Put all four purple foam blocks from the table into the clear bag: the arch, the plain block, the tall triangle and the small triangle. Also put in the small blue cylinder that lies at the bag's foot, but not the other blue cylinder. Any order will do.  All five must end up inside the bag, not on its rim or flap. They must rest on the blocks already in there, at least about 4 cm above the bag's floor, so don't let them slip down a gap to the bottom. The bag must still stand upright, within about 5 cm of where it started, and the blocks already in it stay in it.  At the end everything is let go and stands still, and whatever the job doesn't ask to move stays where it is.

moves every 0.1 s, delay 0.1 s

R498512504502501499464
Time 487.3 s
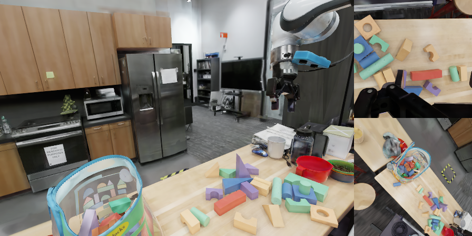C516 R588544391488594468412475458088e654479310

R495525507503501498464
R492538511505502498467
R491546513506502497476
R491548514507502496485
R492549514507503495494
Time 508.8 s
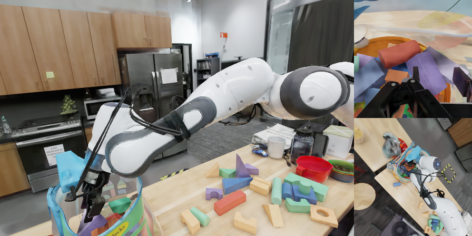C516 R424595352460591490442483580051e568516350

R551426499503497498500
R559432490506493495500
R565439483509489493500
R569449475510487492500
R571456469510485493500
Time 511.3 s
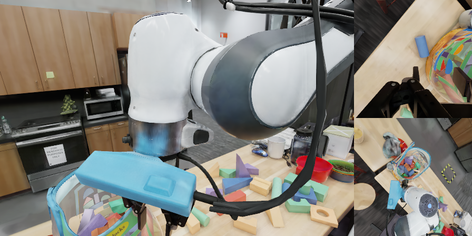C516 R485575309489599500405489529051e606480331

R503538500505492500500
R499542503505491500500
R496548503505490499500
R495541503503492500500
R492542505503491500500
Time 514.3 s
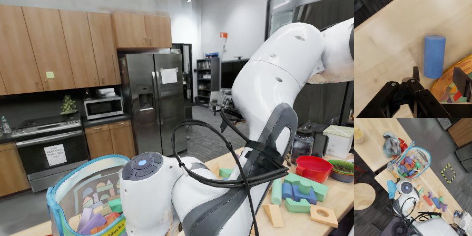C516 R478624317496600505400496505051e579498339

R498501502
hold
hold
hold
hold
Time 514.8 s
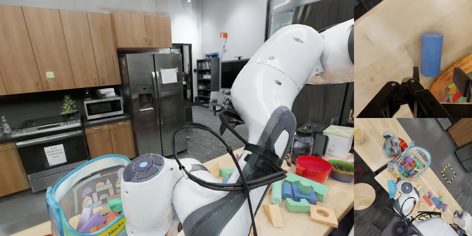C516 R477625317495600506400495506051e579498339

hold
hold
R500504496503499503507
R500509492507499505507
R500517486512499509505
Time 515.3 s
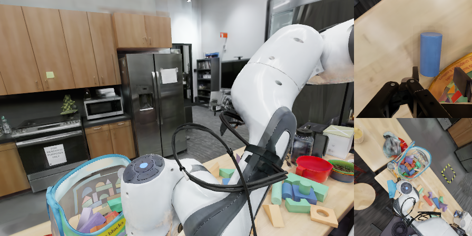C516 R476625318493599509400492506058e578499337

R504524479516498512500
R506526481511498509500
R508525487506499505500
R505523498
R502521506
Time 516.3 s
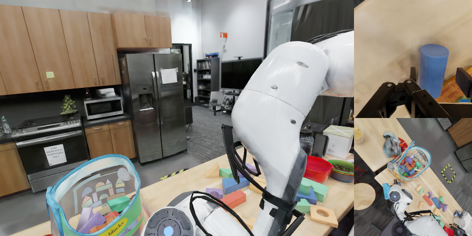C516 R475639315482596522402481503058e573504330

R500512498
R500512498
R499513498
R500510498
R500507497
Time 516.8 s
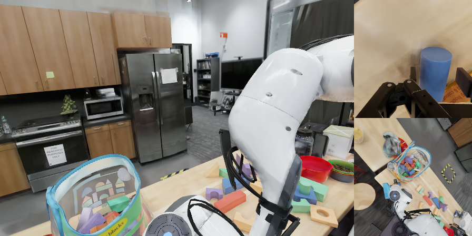C516 R475642316482596522402481503058e572506330

R501504496
R501503496
R502502496
R502503496
R503502497
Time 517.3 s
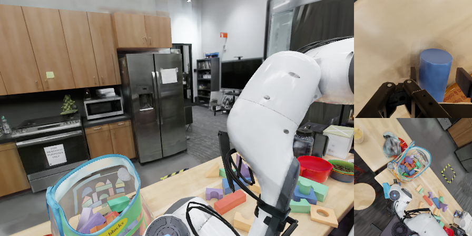C516 R474642315482596522402481503058e571506330

R502502498
R502501499
hold
hold
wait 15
R501499501500500500460
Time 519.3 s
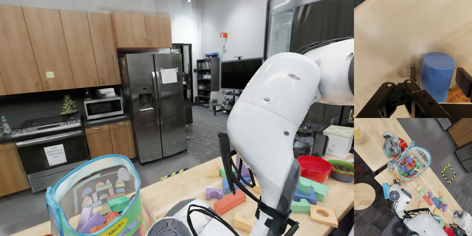C516 R475643315482596522402481503058e571507329

R501499501500500500460
R501499501500500500460
R501498500500500500460
R500498500500500500463
R500499500500500500469
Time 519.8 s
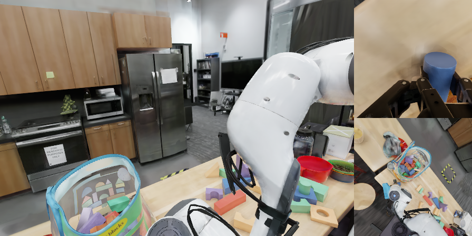C516 R475643315482596522402481503032e572506329

R500499500500500499469
R501500500500500499469
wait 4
R504487495
R508474491
R515452484
R521436479
R525424477
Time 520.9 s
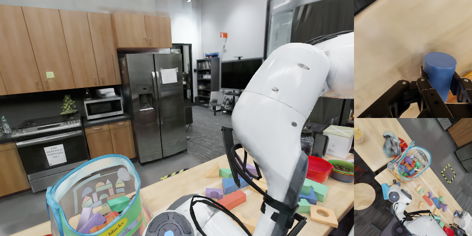C516 R476634311481596521402480503032e577501329

R527419478501500499490
R524417485501505499490
R520418491500509500490
R512419499500513500490
R505420504499514500490
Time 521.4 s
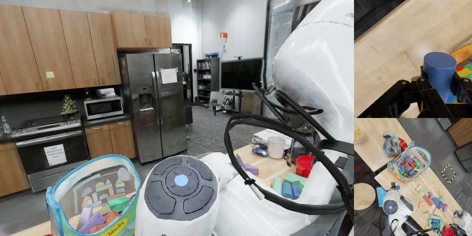C516 R482604304482596522403479511032e592488327

R495422511499515500490
R486422514499516500490
R476426520499516501490
R470430525498517501490
R463437533498518501490
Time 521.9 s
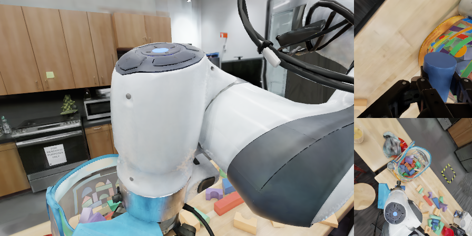C516 R480574310485595526406478527032e601483326

R458442538498518501490
R456455537498516501490
R455469533497515500490
R456480530497514500490
R463490521497511500490
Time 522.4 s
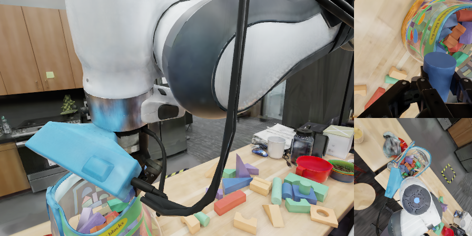C516 R469554325487595528413475543032e596485328

R462495523498511500490
R462497527498511500490
R459496533498512501490
R464498528498510501490
R464505530499510501490
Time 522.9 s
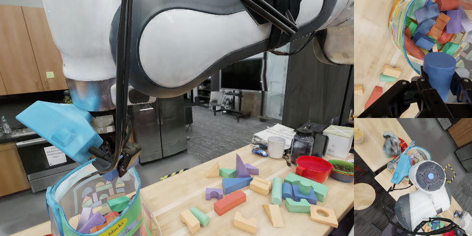C516 R459551336489595528419475553032e586492330

R464512531499511501490
R462517535499512501490
R467516529499510501490
R469523529499510501490
R471529528500511501490
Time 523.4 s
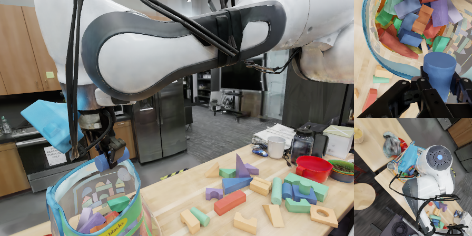C516 R451554346490595529424474560032e577500332

R471534530500512501490
R475529525500510501490
R477534523500510502490
R480537522500511502490
R480542523500512503490
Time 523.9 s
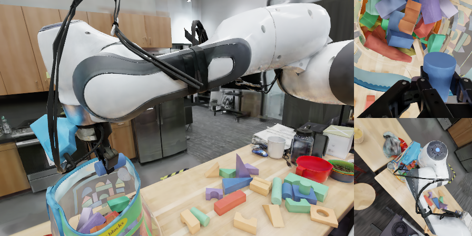C516 R445566356494595530432474568032e570509335

R481536519500510503490
R481540518500508504490
R481543517500506504490
R482547517500506504490
R485541514500505503490
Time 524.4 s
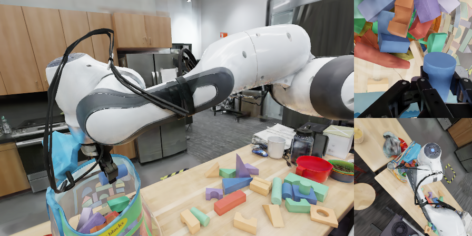C516 R442578361495595530437473573032e566514336

R487544514500503503490
R488546514500502503490
R489548515500502502490
R491543513
R491540512500502502490
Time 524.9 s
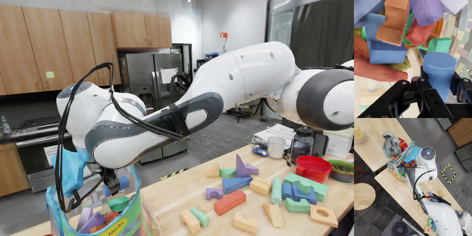C516 R441592366496595530438474574032e564519338

R491535510500502503490
R491531509500502503490
R492528508500502502490
R492525507
R492522506
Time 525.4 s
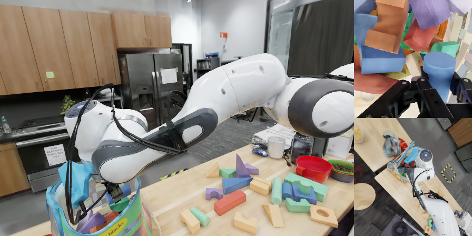C516 R440602369496595530438474574032e562522340

R491520505500501503490
R491518505500501503490
R492518505500501503490
R493518505
R493517505
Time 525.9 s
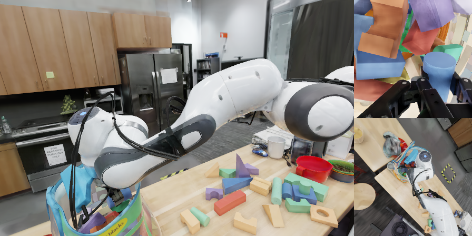C516 R440605370495595530438473574032e562524340

R493514504
R493512503
R493510502
R493509502
R493509502
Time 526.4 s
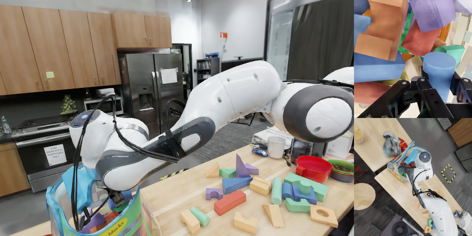C516 R439606370495595530438473574032e561525341

R494508502
R496506501
R496503501
R497499500
R498498500
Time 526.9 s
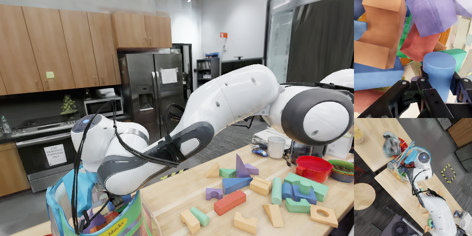C516 R438609371494595530439472575032e561526341

R499498500
hold
hold
hold
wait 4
R501499500501500499521
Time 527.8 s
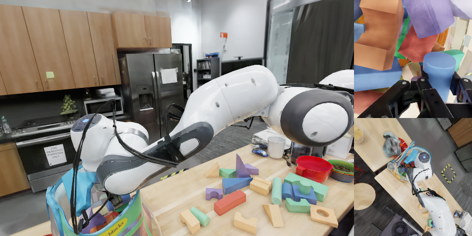C516 R438609371493595530439472575032e561526341

R501499500501500499521
R501499500500500499521
R501499500500501499515
R502500501500501499506
hold
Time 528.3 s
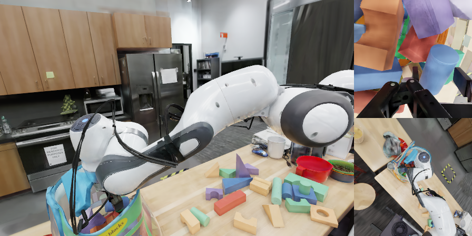C516 R438608371494595530440472575053e561526341

hold
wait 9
R501486495
R502472491
R503451484
R506433478
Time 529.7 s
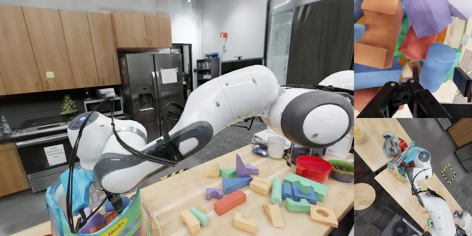C516 R437604369494595531440472575053e561525339

R511424476500497499500
R514421477499495498500
R519430482498487495500
R522439487497480493500
R528448493497476491500
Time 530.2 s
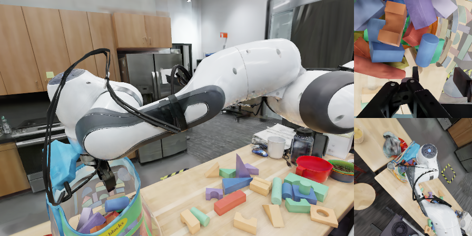C516 R440577362494595531434473570053e565516336

R533454495497473491500
R542463500496473491500
R550470504496473491500
R545481504496479492500
R549489507497478493500
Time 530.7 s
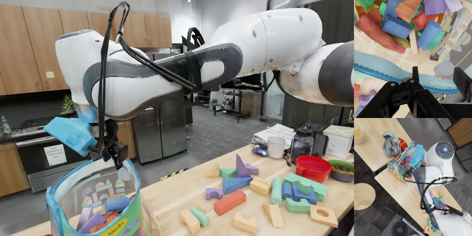C516 R450563363495596527415481550053e573505338

R551496508497477493500
R543501506497480495500
R546504509497479496500
R548507512497477496500
R542507509498480497500
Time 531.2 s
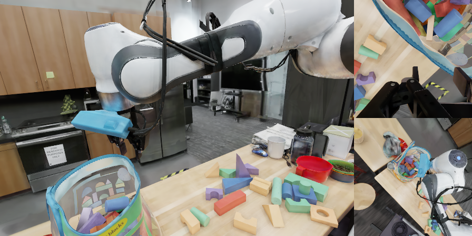C516 R462562368498597523405490530053e583495340

R544510511497478497500
R546513511497476497500
R539512508498480498500
R542514511498479498500
R543516512498477498500
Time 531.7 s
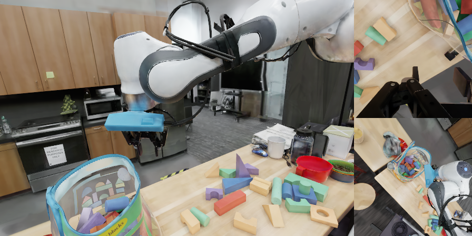C516 R475567376499598520400497507053e593488342

R537514508498480499500
R540516511498478499500
R541518512498476499500
R536515508498480499500
R538518511498479499500
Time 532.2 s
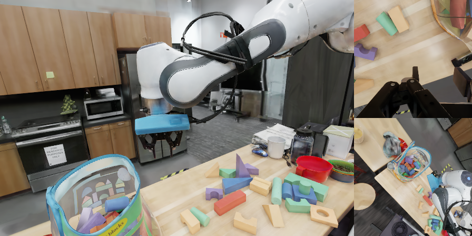C516 R484573382499599517401501487053e599484343

R539520512498477499500
R533517509499480500500
R536519511499479499500
R537521513498477499500
R532517510499480500500
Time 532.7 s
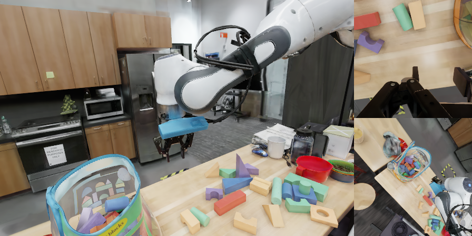C516 R494580387500599513406504465053e604482344

R534520513499479500500
R536522514499477500500
R531518510499480500500
R533521512498479500500
R535523513498477501500
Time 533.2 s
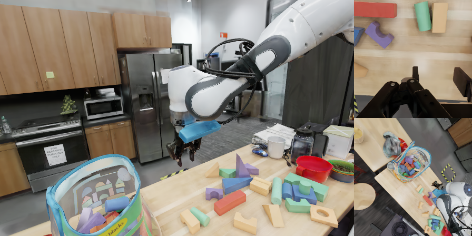C516 R504589394500600509418506443053e607481345

R530518510499480501500
R532521512499479501500
R533523513499477501500
R528519509499480501500
R530522512499479501500
